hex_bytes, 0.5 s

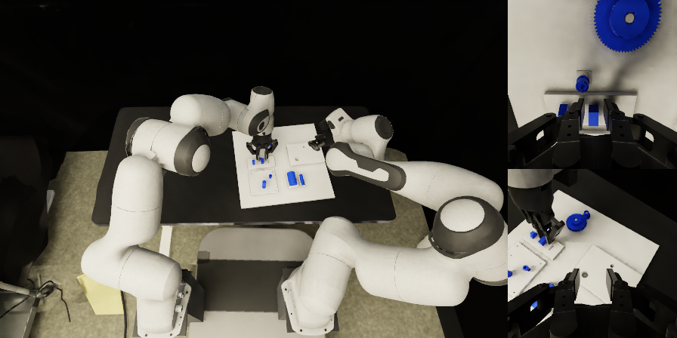R 241 951 681, -40 81 44, 74 0 68, 32. L 43 1103 706, 2 98 -20, 99 0 13, 24. Camera 1140, 1 86 50, 100 -1 0

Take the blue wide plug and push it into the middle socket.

8008008008008008009EE7BE7FE6A0800800800B8E
